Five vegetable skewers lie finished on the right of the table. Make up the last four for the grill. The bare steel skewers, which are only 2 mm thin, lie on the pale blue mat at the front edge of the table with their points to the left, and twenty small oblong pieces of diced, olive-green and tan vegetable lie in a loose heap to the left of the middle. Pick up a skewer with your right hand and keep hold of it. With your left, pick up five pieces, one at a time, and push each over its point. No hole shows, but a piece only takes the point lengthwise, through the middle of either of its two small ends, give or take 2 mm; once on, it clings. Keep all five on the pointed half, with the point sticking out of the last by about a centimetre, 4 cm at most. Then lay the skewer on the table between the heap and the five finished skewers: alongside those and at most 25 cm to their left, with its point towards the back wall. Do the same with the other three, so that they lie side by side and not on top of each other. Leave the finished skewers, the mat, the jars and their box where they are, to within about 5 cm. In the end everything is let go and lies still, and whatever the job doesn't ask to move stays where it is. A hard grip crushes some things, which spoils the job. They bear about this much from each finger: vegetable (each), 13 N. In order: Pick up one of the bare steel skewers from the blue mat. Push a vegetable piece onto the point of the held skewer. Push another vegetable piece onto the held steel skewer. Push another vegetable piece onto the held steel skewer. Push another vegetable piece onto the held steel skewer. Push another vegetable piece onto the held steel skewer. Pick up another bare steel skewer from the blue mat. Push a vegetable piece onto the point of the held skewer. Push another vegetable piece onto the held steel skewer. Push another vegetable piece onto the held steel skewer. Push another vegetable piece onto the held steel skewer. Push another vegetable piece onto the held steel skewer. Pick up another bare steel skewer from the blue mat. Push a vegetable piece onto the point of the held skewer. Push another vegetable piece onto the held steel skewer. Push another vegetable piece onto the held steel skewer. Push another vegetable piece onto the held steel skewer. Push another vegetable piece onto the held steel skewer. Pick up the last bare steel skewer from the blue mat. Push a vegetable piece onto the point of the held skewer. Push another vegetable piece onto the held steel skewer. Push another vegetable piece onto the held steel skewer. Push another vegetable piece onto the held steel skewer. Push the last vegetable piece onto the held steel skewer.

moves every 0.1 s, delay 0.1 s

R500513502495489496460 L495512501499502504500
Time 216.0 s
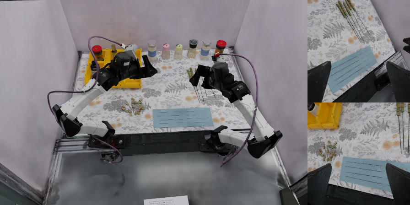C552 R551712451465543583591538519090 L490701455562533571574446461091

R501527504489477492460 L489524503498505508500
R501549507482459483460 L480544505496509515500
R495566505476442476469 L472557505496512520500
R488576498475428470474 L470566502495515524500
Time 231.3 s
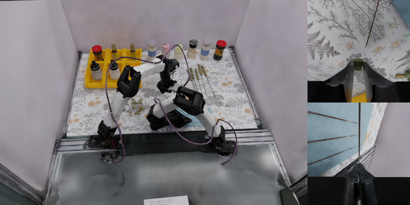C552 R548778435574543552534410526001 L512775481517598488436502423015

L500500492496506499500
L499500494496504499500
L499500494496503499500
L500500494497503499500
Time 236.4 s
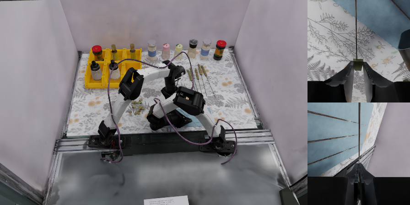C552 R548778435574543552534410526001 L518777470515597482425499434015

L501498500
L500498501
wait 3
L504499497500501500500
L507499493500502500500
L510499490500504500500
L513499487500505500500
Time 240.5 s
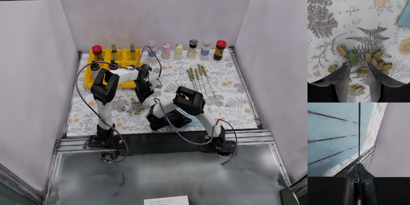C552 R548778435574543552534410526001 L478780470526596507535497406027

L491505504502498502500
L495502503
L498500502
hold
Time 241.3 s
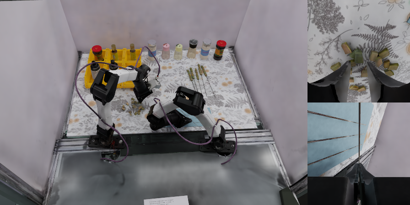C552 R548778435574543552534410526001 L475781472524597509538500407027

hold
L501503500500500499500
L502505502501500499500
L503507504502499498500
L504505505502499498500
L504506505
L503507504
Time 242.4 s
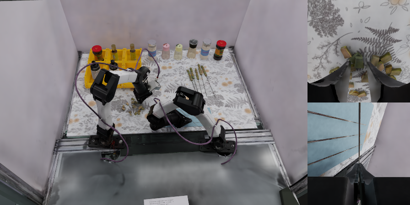C552 R548778435574543552534410526001 L475784472525596511538501407027

L500505500
L500505500
L500504500
L500505500
L500504500
L500504500
L500504500
L500502500
hold
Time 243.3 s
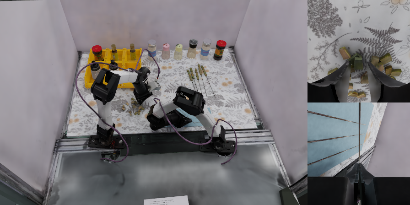C552 R548778435574543552534410526001 L475785471524597510539500408027

hold
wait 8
L501499501500500499495
L501499501500500499495
L501499501500500499494
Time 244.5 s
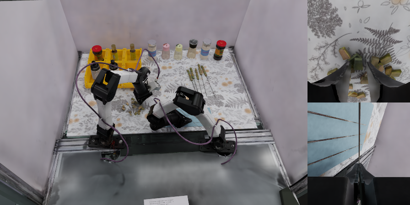C552 R548778435574543552534410526001 L475785471524597510539500408026

L501499501500501499494
L501499500500501499494
L501499500500501500494
L502499500500501499494
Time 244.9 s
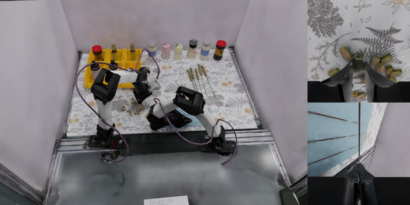C552 R548778435574543552534410526001 L475785472524597510539500408017

L502499500500501499495
hold
hold
hold
L501499500500500500507
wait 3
L502487501501502500500
L504475501501503500500
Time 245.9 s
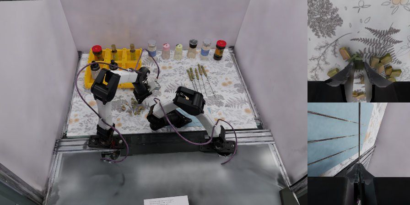C552 R548778435574543552534410526001 L475785472524597510539499408015

L522473506500521501500
L539477509499539502500
L553487510499556503500
L558501504496566506500
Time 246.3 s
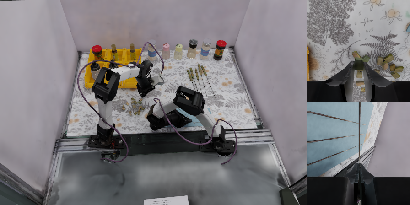C552 R548778435574543552534410526001 L481777477527596511529503404015

L552508500496567508500
L548504501496567508500
L537502494497556506500
L527502487496546506500
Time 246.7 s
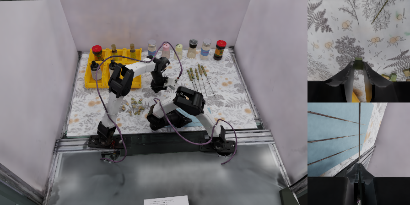C552 R548778435574543552534410526001 L502776484527596497469505405015

L513505475495532507500
L508504473494522506500
L503506476495513505500
L499506482495508504500
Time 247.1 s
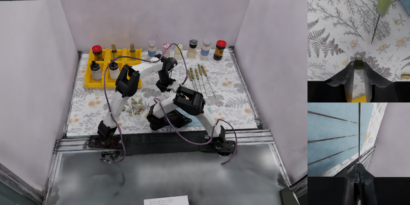C552 R548778435574543552534410526001 L511775484522597489437506423015

L497506487496504504500
L496506489496503504500
L496506489496502504500
L496506490496502504500
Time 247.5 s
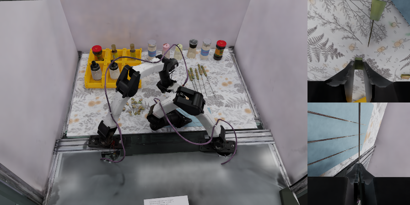C552 R548778435574543552534410526001 L512775482521597487433505426015

L497506491496502503500
L498504493497501502500
L500502496
hold
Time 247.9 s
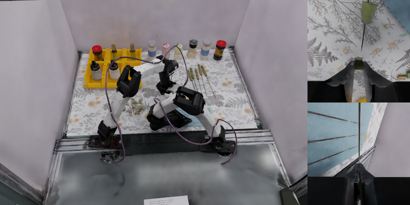C552 R548778435574543552534410526001 L511777480517597484432500427015

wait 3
L503499498501501500500
L505499496
L508499492501503500500
L510499490501504500500
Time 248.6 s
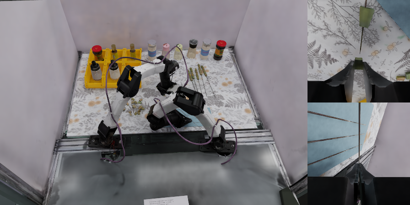C552 R548778435574543552534410526001 L512777478517597483431499428015

L512499487501505500500
L513499485501505500500
L514499484501505500500
L514499484501506500500
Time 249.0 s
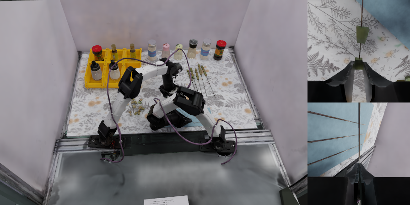C552 R548778435574543552534410526001 L516777474516597482427499432015

L510499489501504500500
L505499494
hold
L499499502
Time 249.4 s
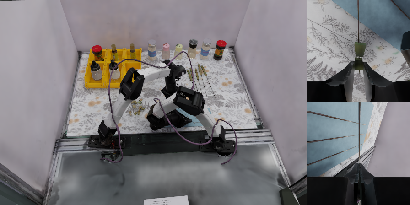C552 R548778435574543552534410526001 L519777470515597481424500435015

L499499502
L499500502
L499499502
L499499502
hold
L503500497501501500500
L507500492500503500500
L510500487501504500500
L513500483501506500500
L513500484500504500500
L511500486
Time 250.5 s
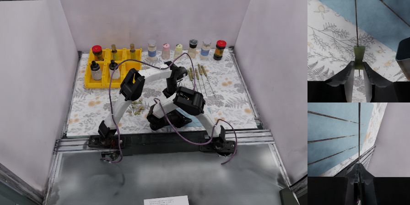C552 R548778435574543552534410526001 L521777468515597481422500437015

L508500491500501499514
L506500495500500499513
L504500497500500499511
L502500498
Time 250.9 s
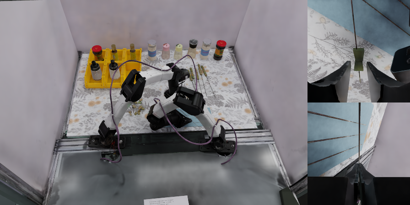C552 R548778435574543552534410526001 L523777465514597481420500440027

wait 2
L499500501499498500500
L497500503
L493500509499496500500
L490500513499494500500
L480491527499491500500
L470482539500488500500
L457481542500472499500
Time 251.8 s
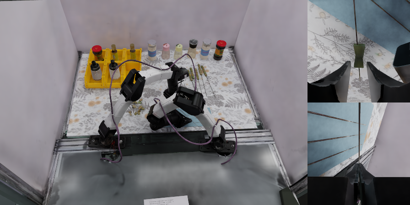C552 R548778435574543552534410526001 L521776468515597482422500437027

L446486536499458500500
L439497520498441500495
L440500511500429498495
L444502509503421497495
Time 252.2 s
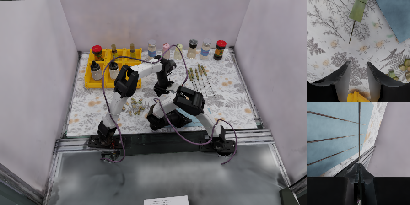C552 R548778435574543552534410526001 L504775476518597485452495412025

L447504514505417496500
L449507518507418497500
L449510519507420497500
L461512518507436498500
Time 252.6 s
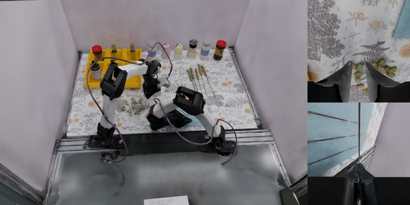C552 R548778435574543552534410526001 L488777475522597498515494401023

L473514517507452498500
L487509516507470498500
L493505513506482499500
L496499511506490499500
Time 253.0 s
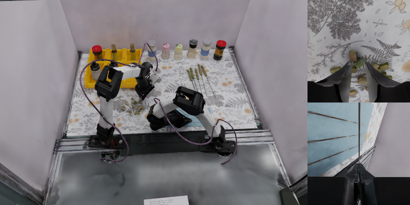C552 R548778435574543552534410526001 L478782477519598511562496422023

L495498510505493500500
L494498508505495500500
L493498507504496501500
L493498506504497501500
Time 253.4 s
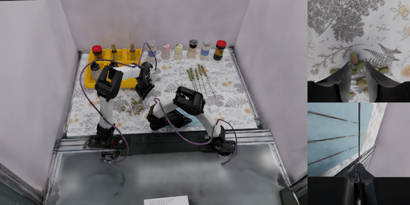C552 R548778435574543552534410526001 L479782478520597514567497426023

L495497505503498500500
L498498503
hold
hold
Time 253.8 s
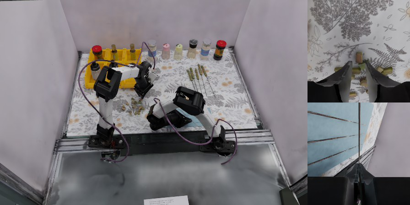C552 R548778435574543552534410526001 L477782480519597518569500428023

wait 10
L501504500
L502507501501501500500
L502509502
L502510503501500499500
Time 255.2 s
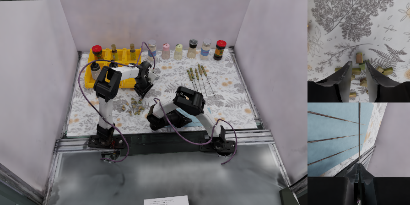C552 R548778435574543552534410526001 L477782480519597518569500428022

L503511504
L503512503
L502513502
L500513499499501501500
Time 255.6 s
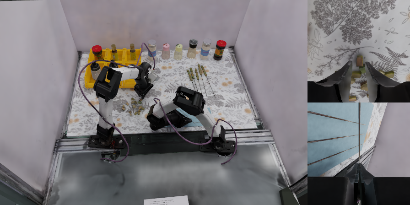C552 R548778435574543552534410526001 L477783480520596520569501428022

L499513497498501501500
L499512496
L499510497
L500508499
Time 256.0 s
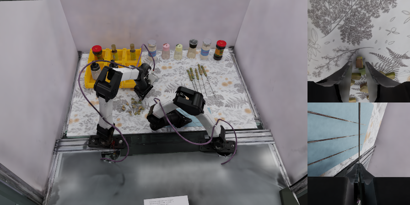C552 R548778435574543552534410526001 L477785479519596519569500428022

L501507500
L501507500
L501507500
L501506500
L501505499
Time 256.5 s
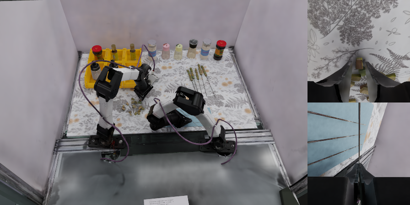C552 R548778435574543552534410526001 L477786479519596519569500428022

L501502499
L501500500
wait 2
L500500500500500500495
L500500500500500500495
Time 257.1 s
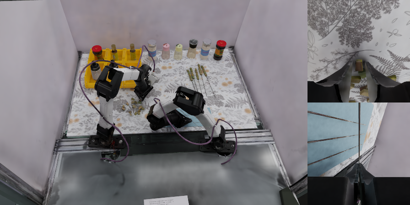C552 R548778435574543552534410526001 L477787479519597518569500428022

L500500500500500500494
L500500500500500500494
L500500500500500500495
L500500500500500500494
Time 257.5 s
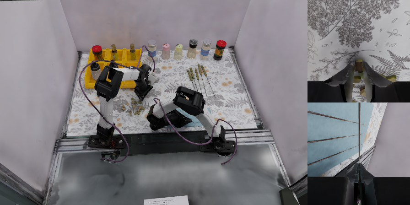C552 R548778435574543552534410526001 L477787479519597518569500428015

hold
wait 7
L504485500500504500500
L507471500500508500500
L524469501500531500500
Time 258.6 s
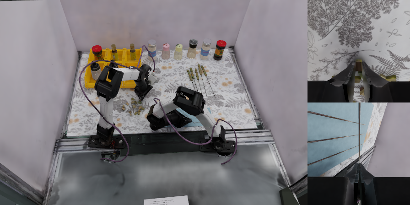C552 R548778435574543552534410526001 L477787479519597518569500427011

L542470504501551500500
L555478501500569500500
L557489495498578501500
L551492492497581502500
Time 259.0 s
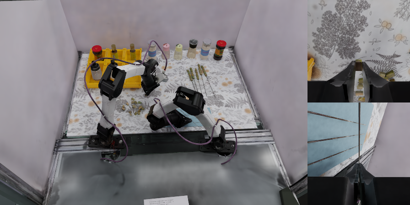C552 R548778435574543552534410526001 L489779483526596510531502405011

L547489492498582501500
L540487490498573501500
L534489484497564501500
L523492477496546502500
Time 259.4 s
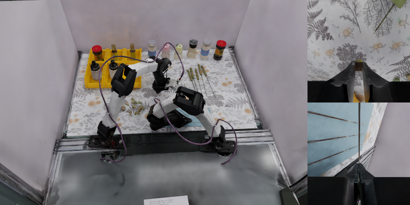C552 R548778435574543552534410526001 L504778485526596494466503406011

L516493474496531502500
L507493477496518501500
L503492484496509501500
L501492491497504500500
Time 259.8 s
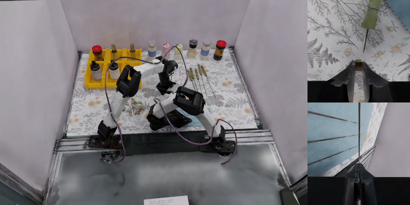C552 R548778435574543552534410526001 L512778480520597483433501426011

L500492494498502500500
L500493495
L500493495
L501493495
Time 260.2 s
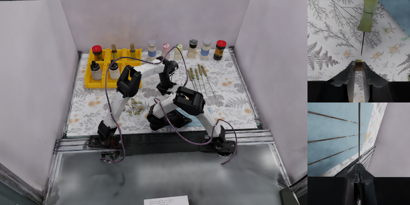C552 R548778435574543552534410526001 L512778479519596482431501428011

L501494496
L500497497
L499499499
hold
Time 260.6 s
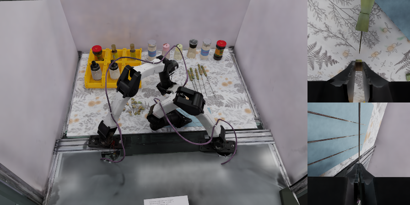C552 R548778435574543552534410526001 L512777478519596481431500428011

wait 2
L503499498500501500500
L505499496
L508499492500503500500
L510500489500504500500
